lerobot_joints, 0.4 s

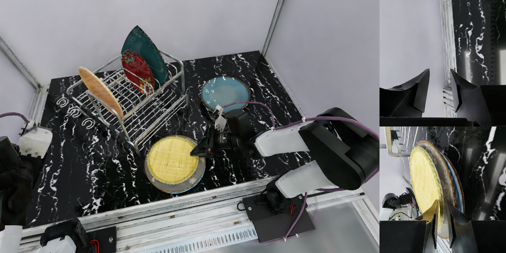R joints 22 81 18 25 -35 49, 216 -86 53, 38 77 -51, 5 -57 -82, 10. L joints 7 31 40 -43 -20 40, 186 412 200, 72 43 -54, -7 -74 -67, 35. Camera -120 2 716, 56 -11 -82, -20 -98 0
{"right_j1.pos": 22.5, "right_j2.pos": 80.6, "right_j3.pos": 17.6, "right_j4.pos": 25.3, "right_j5.pos": -35.4, "right_j6.pos": 48.8, "right_grip.pos": 11, "left_j1.pos": 7.3, "left_j2.pos": 31.1, "left_j3.pos": 39.5, "left_j4.pos": -43.2, "left_j5.pos": -19.6, "left_j6.pos": 40.2, "left_grip.pos": 41}

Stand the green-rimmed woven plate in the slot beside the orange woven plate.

{"right_j1.pos": 21.4, "right_j2.pos": 81.3, "right_j3.pos": 17.7, "right_j4.pos": 26.0, "right_j5.pos": -37.0, "right_j6.pos": 47.8, "right_grip.pos": 0, "left_j1.pos": 7.3, "left_j2.pos": 31.1, "left_j3.pos": 39.5, "left_j4.pos": -43.2, "left_j5.pos": -19.6, "left_j6.pos": 40.2, "left_grip.pos": 41}
